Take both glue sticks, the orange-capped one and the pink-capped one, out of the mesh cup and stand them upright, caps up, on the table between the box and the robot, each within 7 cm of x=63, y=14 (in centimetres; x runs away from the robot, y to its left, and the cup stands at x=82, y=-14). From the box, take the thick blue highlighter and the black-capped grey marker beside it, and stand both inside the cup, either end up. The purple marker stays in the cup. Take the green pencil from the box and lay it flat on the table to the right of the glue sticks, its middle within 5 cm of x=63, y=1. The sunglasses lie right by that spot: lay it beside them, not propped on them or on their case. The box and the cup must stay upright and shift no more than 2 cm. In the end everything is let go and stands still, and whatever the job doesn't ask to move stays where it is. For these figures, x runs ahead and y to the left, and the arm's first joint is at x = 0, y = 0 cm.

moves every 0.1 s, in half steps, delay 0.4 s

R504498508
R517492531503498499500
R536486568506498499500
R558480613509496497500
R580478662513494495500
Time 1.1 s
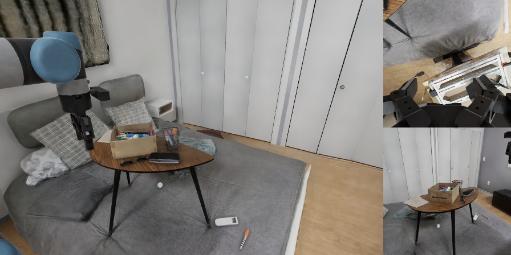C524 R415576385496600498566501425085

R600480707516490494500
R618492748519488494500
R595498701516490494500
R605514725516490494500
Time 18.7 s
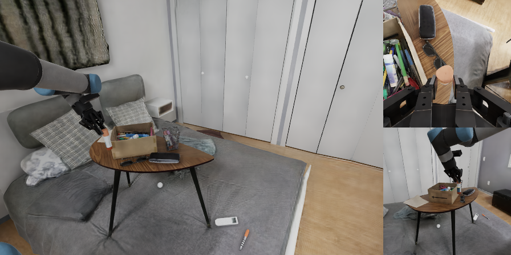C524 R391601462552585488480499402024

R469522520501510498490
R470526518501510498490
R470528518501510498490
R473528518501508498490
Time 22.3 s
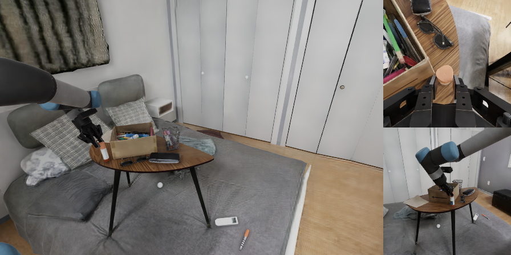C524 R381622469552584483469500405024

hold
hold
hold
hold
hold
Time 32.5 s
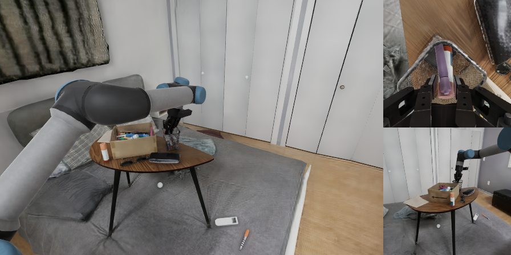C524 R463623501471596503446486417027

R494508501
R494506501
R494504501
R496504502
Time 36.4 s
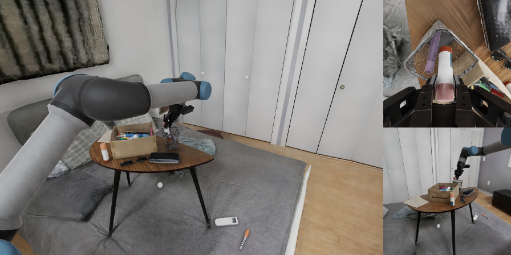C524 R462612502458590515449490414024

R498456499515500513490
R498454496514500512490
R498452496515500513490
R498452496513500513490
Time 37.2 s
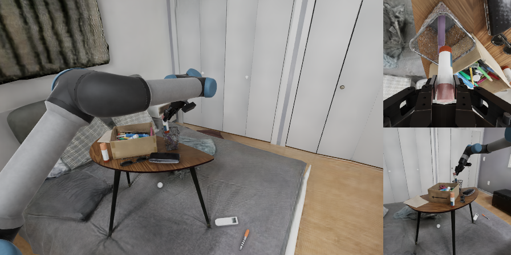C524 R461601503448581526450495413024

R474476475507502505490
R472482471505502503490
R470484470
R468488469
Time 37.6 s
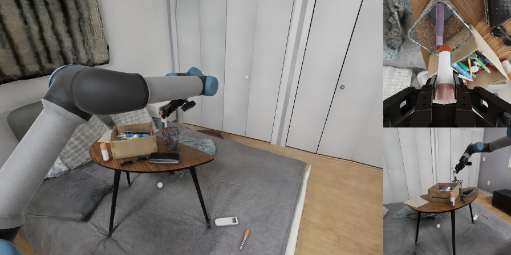C524 R460597502443577530450497413024

R467488467502504501490
R465490466
R463490465
R461492466
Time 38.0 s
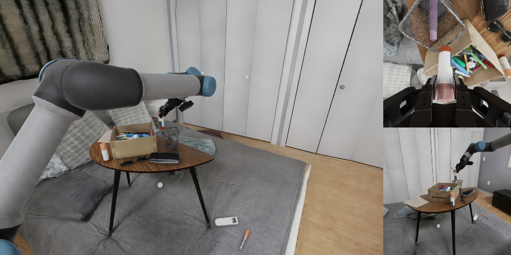C524 R456595499442575532450498414024

R461492466502504501490
R461492466
R468494473
R468494473
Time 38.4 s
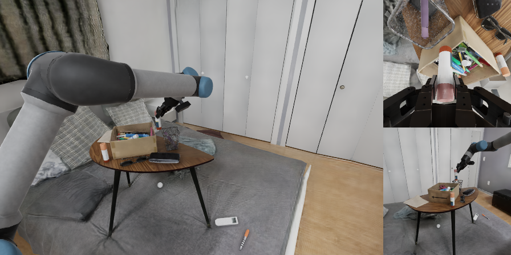C524 R453594495442575533449498414024

R466494472
R463494470500504500490
R461494468
R459494467
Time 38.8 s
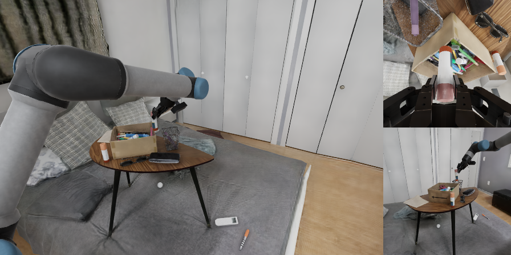C524 R449594491443574534448499415024

R459494467
R458494466501504503490
R461494468
R461496468
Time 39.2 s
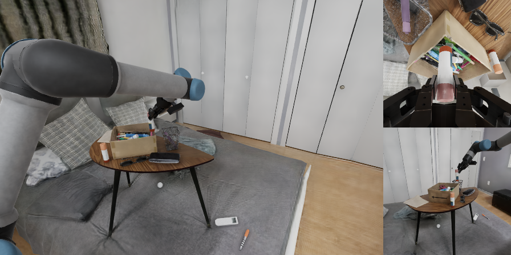C524 R445593488443574535447499415024

R460500470
R458502469
R458502469500504500490
R455504469
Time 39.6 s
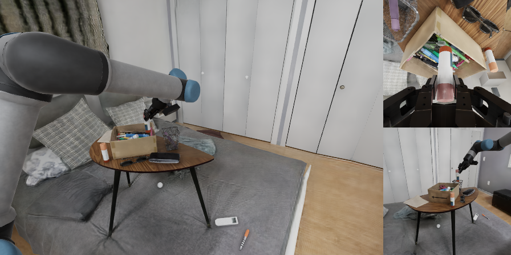C524 R440593484443574535446499416024

R455504469
R455504469
R460504470502504501490
R460506473
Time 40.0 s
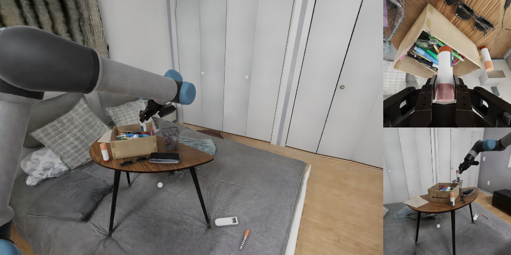C524 R436593481443574536446499416024

R460508473
R458510473
R458512473500504500490
R455512474
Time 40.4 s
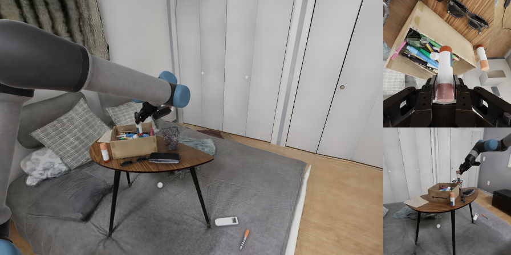C524 R431594477443574537445499417024

R455514474
R455514474502504501490
R459514474
R461516476
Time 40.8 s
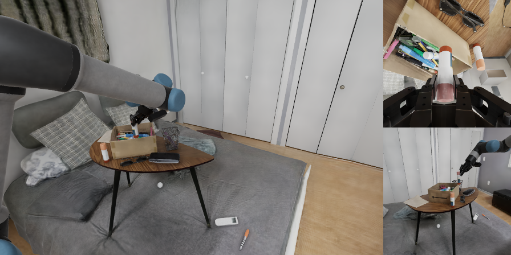C524 R427596474443573538444499417024

R460516477
R459518479499504502490
R459520479
R459522479
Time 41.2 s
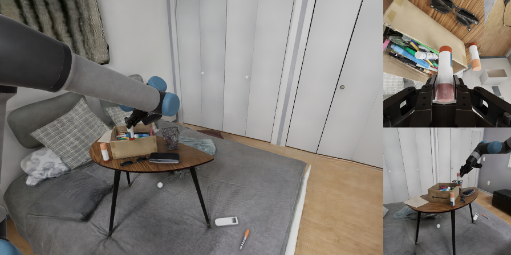C524 R422597472444573539443500418024

R459522479502504501490
R459522479
R460520480
R460520480502504501490
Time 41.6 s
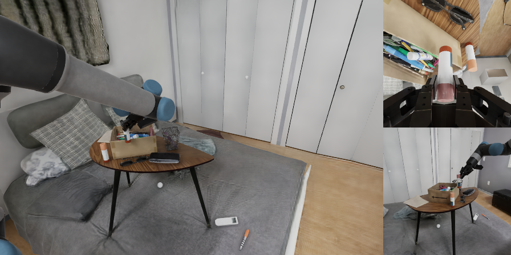C524 R417600469444573539442500418024

R460520480
R458522481
R458522481
R458524481499504502490
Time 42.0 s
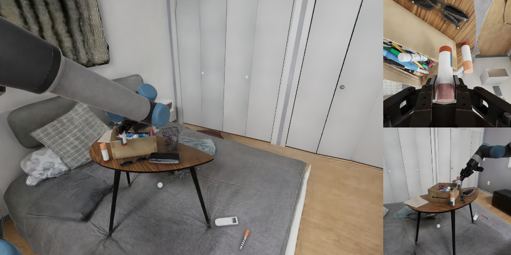C524 R413603467444572541441500419024

R458524481
R468518483
R470520484
R471524485
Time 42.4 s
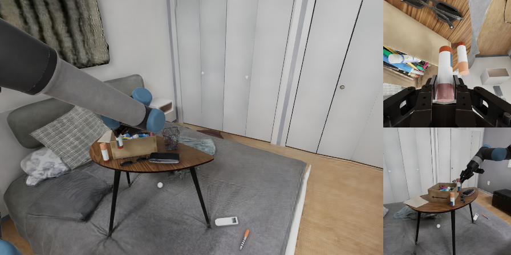C524 R408605465444572541440500420024

R470528484500504500490
R471528485
R477534487
R482538490
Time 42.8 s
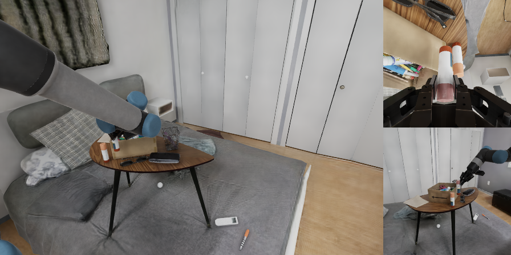C524 R404608463445572542440500420024

R487540491
R490542493
R490538493
R492536494
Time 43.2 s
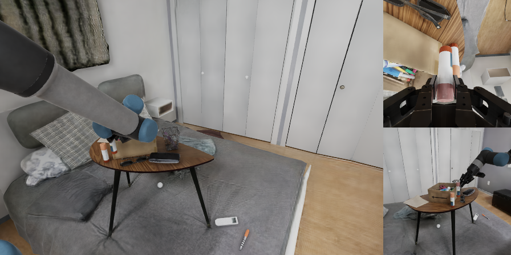C524 R401611462445572543439500421024

R495534494
R496532495
R498530496
R498526496
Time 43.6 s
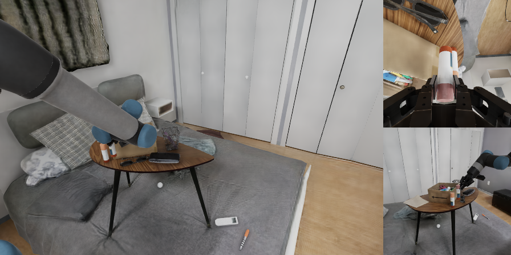C524 R400615461445572543439500421024

R498524496
R498522496
R498520496
R498520496
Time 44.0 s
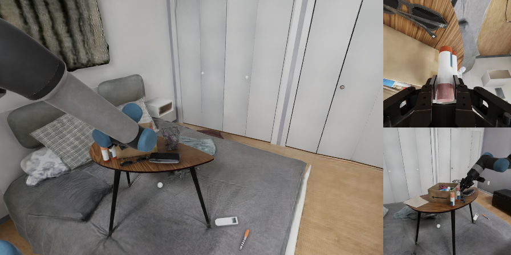C524 R400619461445572543439500421024

R498518496
R498516496
R498514496
R498514496
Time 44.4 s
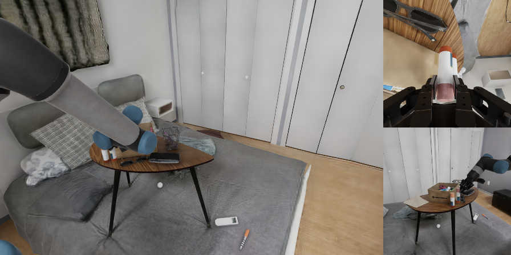C524 R400621461445572543439500421024

R498514496
R498514496
R498514496
R498512496
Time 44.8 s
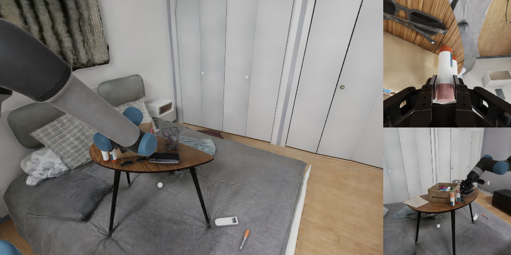C524 R400622461445572543439500421024

R498512496
R498512496
R498512496
R499514497
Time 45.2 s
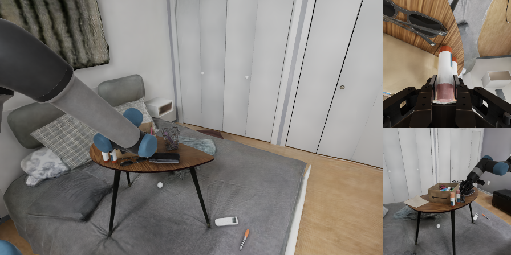C524 R400623461445572543439500421024

R499512497
R498510496
R498508496
R498506496
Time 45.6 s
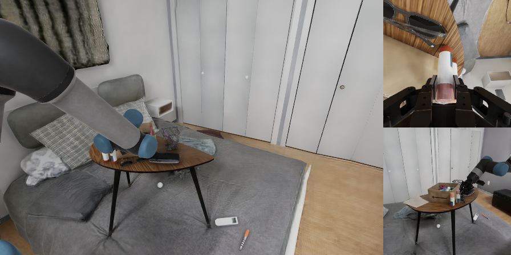C524 R400624461445572543439500421024

R498506496
R498506496
R499504497
R498504499
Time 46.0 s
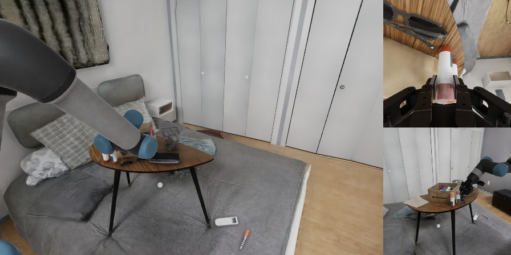C524 R400625461445572543438500421024

hold
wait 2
R500500500500500500514
R500500500500500500513
R500500500500500500513
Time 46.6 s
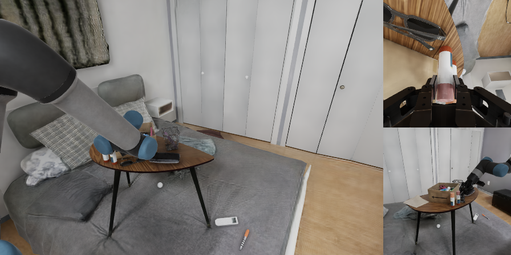C524 R400626461445572543438500421024

R500500500500500500513
R500500500500500500513
hold
hold
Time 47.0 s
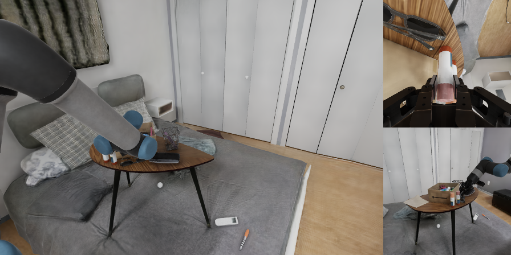C524 R399626461445572543438500421025

hold
hold
hold
hold
